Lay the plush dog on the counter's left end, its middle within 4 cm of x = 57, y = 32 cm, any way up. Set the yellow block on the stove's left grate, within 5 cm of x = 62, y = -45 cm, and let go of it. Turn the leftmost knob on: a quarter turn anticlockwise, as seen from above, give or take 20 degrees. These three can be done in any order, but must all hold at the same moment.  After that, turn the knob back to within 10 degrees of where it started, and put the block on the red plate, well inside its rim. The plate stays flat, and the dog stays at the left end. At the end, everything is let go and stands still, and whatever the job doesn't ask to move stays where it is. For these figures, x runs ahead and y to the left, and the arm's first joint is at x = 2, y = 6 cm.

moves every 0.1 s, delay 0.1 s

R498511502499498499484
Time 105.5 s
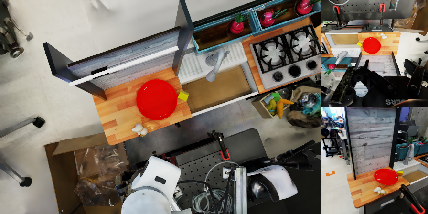C587 R489671227496597524405504468088e556575119

R496522504497497499484
R492545508495494497488
R488563513493491497500
R486579517492488496500
R485588520491487495500
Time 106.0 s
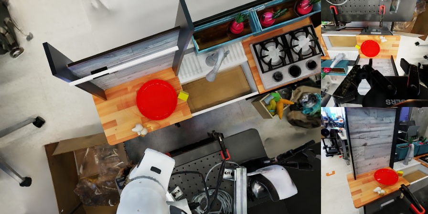C587 R486685228497598518407504463072e551573130

R484591522490487494500
R481591523490487495500
R478590525489487495500
R477591526489487496500
R476591526489487496500
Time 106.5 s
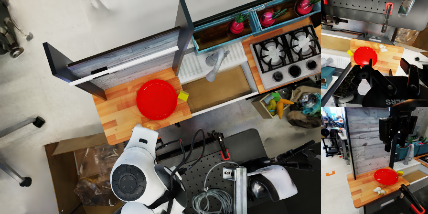C587 R483717233503600506415506448072e538576163

R477592527489488496500
R478593527490488496500
R478593527490488496500
R479585525492488497500
R480577524493489497500
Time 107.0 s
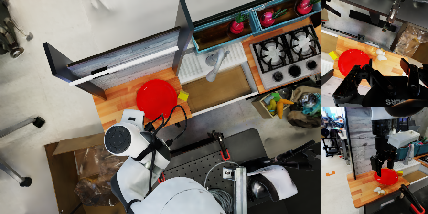C587 R477749238508599492423501436072e528593192

R485559521495491497500
R489544518496492497500
R494525515498494497500
R497511512500496497500
R500502510501497497500
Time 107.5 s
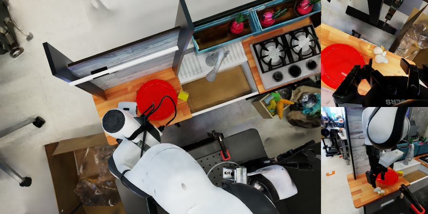C587 R473766242510599487427498431072e521609205

R501498507501497497500
R502497506501497498500
R503497505501497498500
R503498504
R503498502
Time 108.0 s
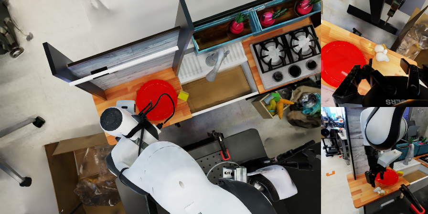C587 R473766244512599488429499430072e521610205

R502498501
hold
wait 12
R501511498500498500500
R502522498500496500500
R503535497500495500500
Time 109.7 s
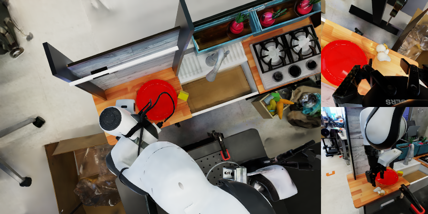C587 R473766244513598488430500429072e520610205

R502547496500496501500
R499548498500497502500
R496545501
R494539503
R493534505
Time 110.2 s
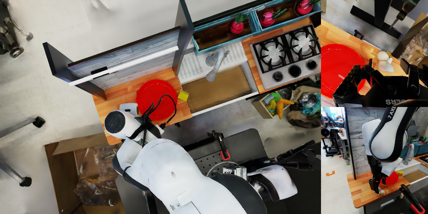C587 R477777241515598487433501426072e518616208

R492526506
R491519506
R491514506
R491512506
R492511505502500502484
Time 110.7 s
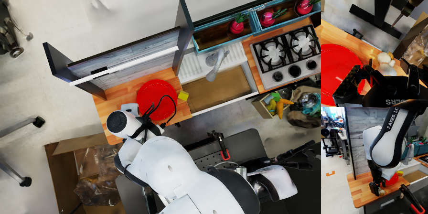C587 R477781241515598487433500425072e516620209

R492512505502500502484
R494511503501500502487
R495509502
R497505501
R499501501
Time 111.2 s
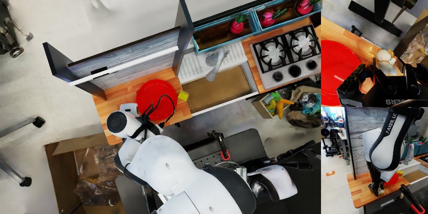C587 R475784242513598488434500425056e516623210

hold
R501497500
R501497500
R501498499
R501498499
R501498499500501500460
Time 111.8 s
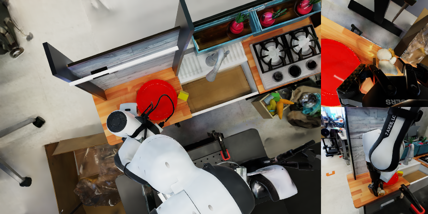C587 R475784243513599489434500425056e515623210

R501498499500501500460
R501498499500501500460
R501498499500501500460
R501498499500501500465
R501498499500501500467
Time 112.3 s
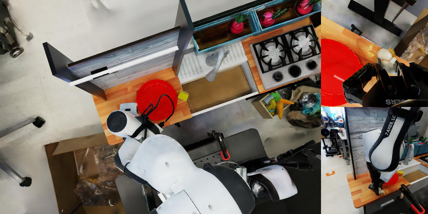C587 R475784243513599489433500425033e515623210

R501498499500500500468
R501498499500500500468
R501498499
R501498498
R501498498
R501499498
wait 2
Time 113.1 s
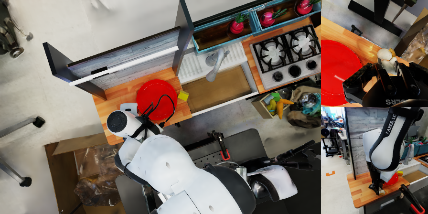C587 R475784242513599489433500426032e516622210

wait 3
R498487501
R496475502
R495460492500498500490
R496449481499497499490
R492448473498488498490
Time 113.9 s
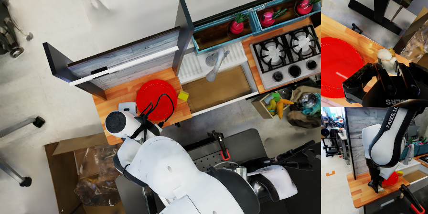C587 R473777242511599490434500425032e517617207

R487450472498479497490
R485461479499475497490
R485472487499475498490
R484481495499474498490
R482487501498473498490
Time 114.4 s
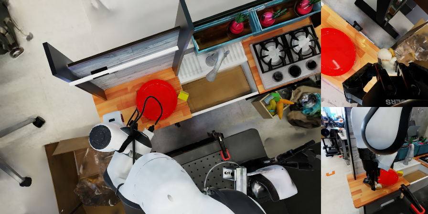C587 R466763235513599494454501411032e517607201

R469495515499468497490
R456501529499463497490
R446517543499465497490
R442534551498469498490
R454553544498478498490
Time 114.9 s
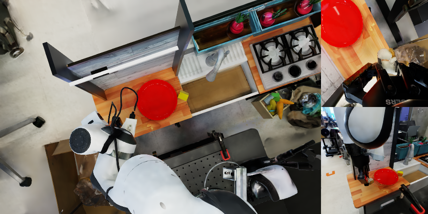C587 R455759242516599500489502401032e514609201

R466566534497485498490
R480565522498491498490
R488559515498494498490
R491546511499496498490
R491536509500497499490
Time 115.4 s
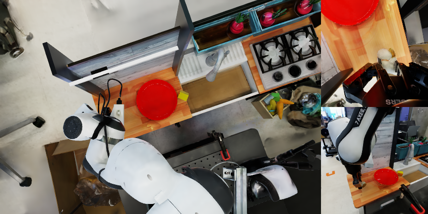C587 R447777250517599501503500400032e508628207

R491525509
R492517508
R493513507
R494510507
R495510506
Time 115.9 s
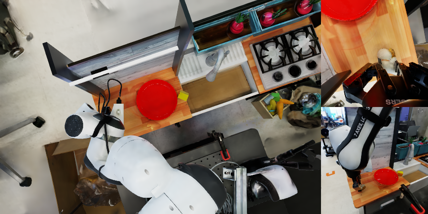C587 R446781250517599501503500400032e506633208

R496510505
R496510504500498499524
R497508502499499499524
R498504501499499499524
R500501501499500499516
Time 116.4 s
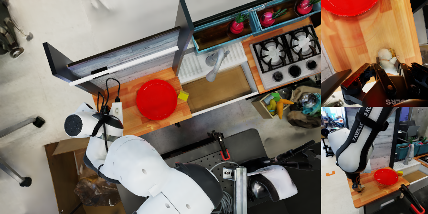C587 R445784252517599502506501400049e505636208

R502498500499501499507
R502497499
R502497498
R501497497
R501498497
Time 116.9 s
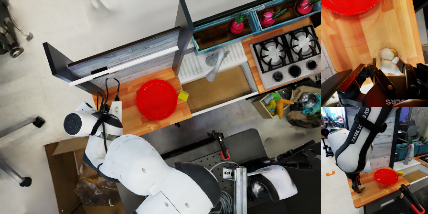C587 R445784252518598502505501400056e505637208

R501498497
R500498498
R500498498
R501498498
R501497499
R501498499
R501498499
R501498499
R501498499
R501498498
R501499498
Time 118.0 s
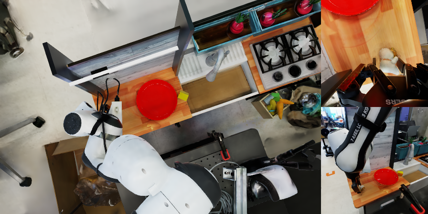C587 R445784252518598501505500400056e505637208

R501499498
hold
hold
hold
hold
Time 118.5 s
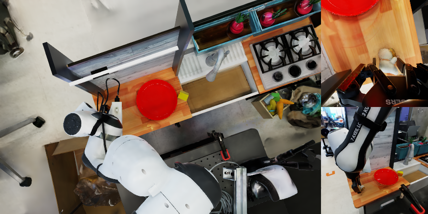C587 R445783252518598501505500400056e505635207

hold
R498488500
R496476500
R507465494500500501495
R519458488500501501495
R543459486502503502500
R561462486503505504500
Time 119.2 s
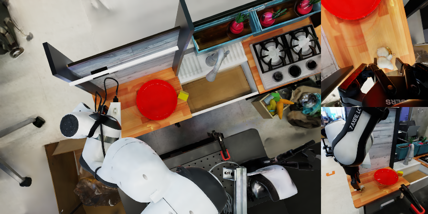C587 R446775250517598501505500400051e507628206

R577473499507509507500
R588482512510512509500
R592490524512514510500
R590495528513515511500
R585497531513515512500
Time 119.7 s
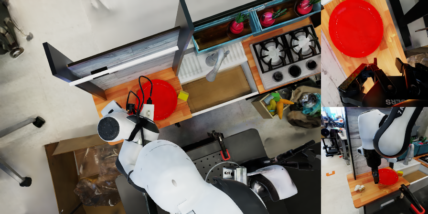C587 R475768255511599507493508401051e519612205

R580497531513515512500
R576498531513514512500
R574498532513514512500
R565500530511512511500
R556504527510510509500
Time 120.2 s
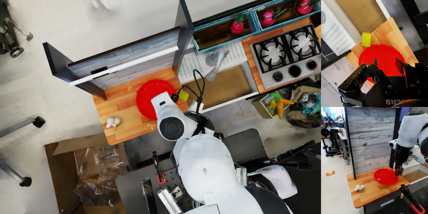C587 R513765269500597524469523408051e526609207

R539508521507507507500
R527511517505505506500
R510511511503502504500
R499510508502500503500
R494509507
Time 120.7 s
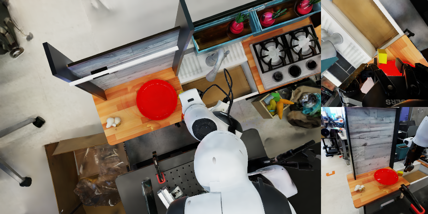C587 R526765274497595530460526412051e526613210

R493509507
R493509507
R493509507
R494509506
R496507505
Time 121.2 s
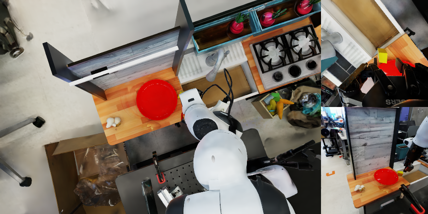C587 R525767274495595531460526412051e526614210

R498504503
R499501502
hold
R501498500
R501498499
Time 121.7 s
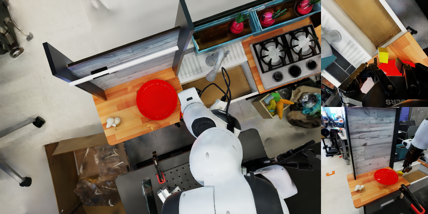C587 R524768276495595531461527412051e524617211

R501498498
R500498498
R500498498
R500498498
R500498498
R500498498
R499506500501499495500
R498515503503498490500
R498526507503498490500
R498538509503498491500
R500539512502498494500
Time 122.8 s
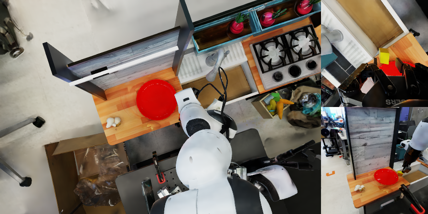C587 R523771276501594533464531412051e518620210

R505537515501499496500
R507531517501499497500
R506527516
R504520513
R502515510
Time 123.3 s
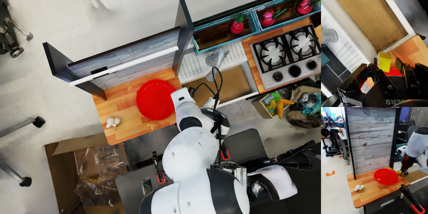C587 R524780279504594534466533412051e513629211

R500511507
R500509505
R500508504500501500488
R501508503500501500488
R501508503500500500491
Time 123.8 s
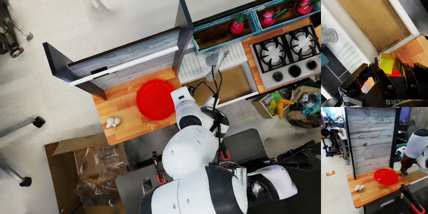C587 R524781280504594534466533412039e513631212

R501506502
R501503502
hold
hold
hold
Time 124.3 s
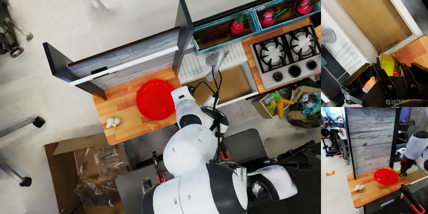C587 R524783281503594534466533412039e514633212

hold
hold
R500499499500501500461
R500499499500501500461
R500499499500501500465
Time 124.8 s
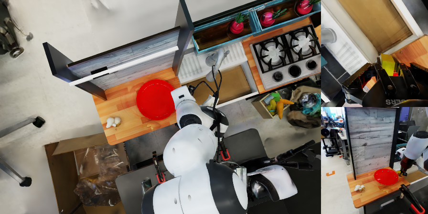C587 R524783281504594534466534412031e514633212

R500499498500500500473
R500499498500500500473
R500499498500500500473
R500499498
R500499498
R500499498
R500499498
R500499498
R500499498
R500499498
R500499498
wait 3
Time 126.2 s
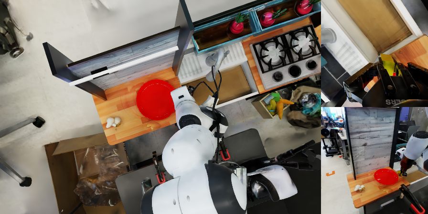C587 R524783280504594534466534412027e513632212

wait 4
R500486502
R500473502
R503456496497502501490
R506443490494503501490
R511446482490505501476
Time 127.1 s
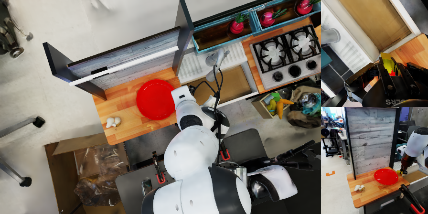C587 R524778280504594534465533412022e516627211

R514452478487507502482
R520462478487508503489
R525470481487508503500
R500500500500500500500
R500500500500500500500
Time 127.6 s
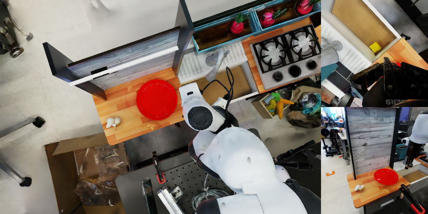C587 R530764273503598519454518413000e539608210

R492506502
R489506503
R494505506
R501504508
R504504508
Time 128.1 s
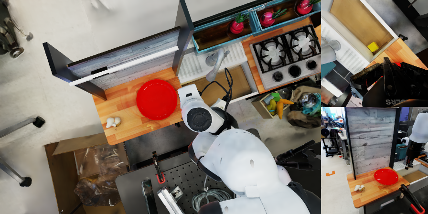C587 R527764272503598520457519412000e539607210

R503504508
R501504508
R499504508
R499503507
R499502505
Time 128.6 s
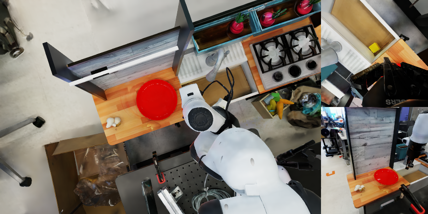C587 R529765273504598521455520413000e539607210

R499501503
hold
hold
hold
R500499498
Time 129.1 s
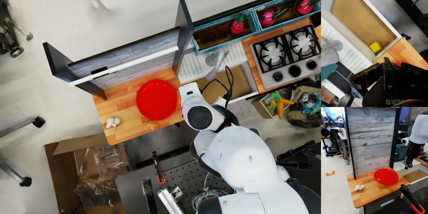C587 R528766274503598521456520413000e540608211

R500499498
R500499498
R500499498
R500499498
R500499498
R503501499498506504540
R505503501497513508540
R508505502495519512540
R512507504493524514532
R513510504492525515523
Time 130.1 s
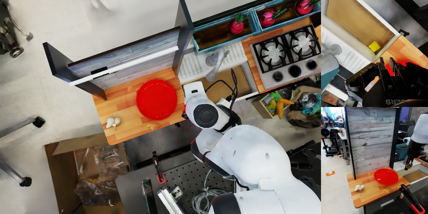C587 R529766274498598519444515418026e547609212

R511512505492525515515
R510514507492524516506
R508516508492524516500
R507519509492524516500
R508521510492524516500
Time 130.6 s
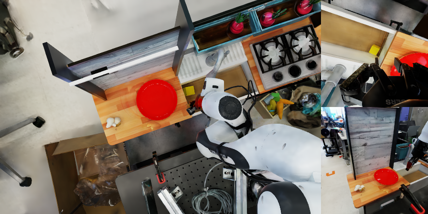C587 R534769276483598515419495441045e569614213

R508524511493523517500
R509527512493523518500
R511532514494523518500
R512536516494523518500
R510534516496519515500
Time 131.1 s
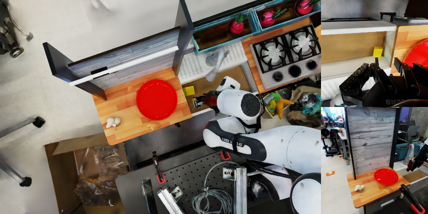C587 R540777279467593516408472473045e588627212

R506531515497515513500
R500521512498508509500
R496512509499504506500
R495506507499501503500
R495502505
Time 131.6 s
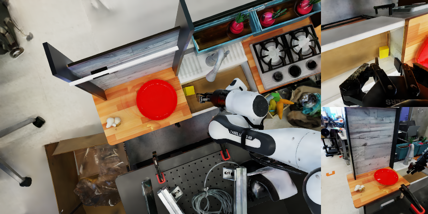C587 R543785282460590519408463486045e597639210

R496501503
R497501502
R497502500
R498502500
R499502499
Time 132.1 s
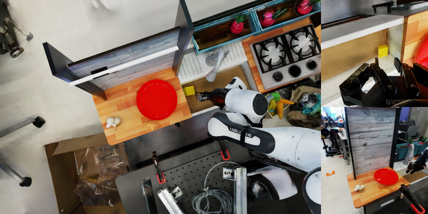C587 R542784283459589519409462486045e597640210

hold
hold
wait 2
Re491494504
Re482488509
Re472483513
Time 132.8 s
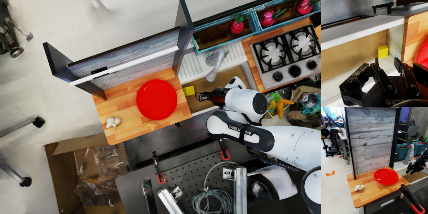C587 R542786283459589518409461486045e595639211

R499495501e465478514
R501492502e460475515
R504493501e457475514
R506496498
R504500496
